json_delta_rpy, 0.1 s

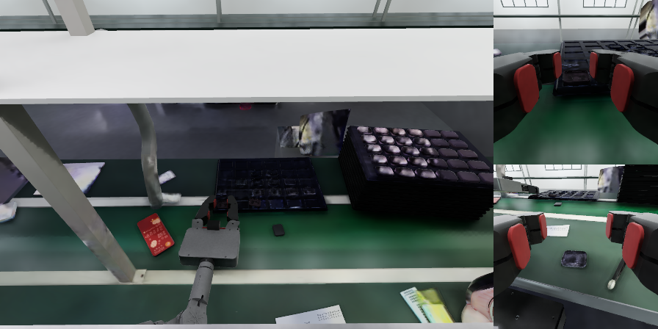R 230 -330 812, 94 25 -23, 25 -97 -1, 106. L 729 103 785, 97 -6 -21, -7 -100 -4, 57. Base. Camera 133 0 1529, 74 0 -68, 0 -100 -1

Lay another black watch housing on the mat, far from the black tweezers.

{"left": {"position": {"x": 0.0, "y": 0.0, "z": -1.5}, "grip": 0.65}}
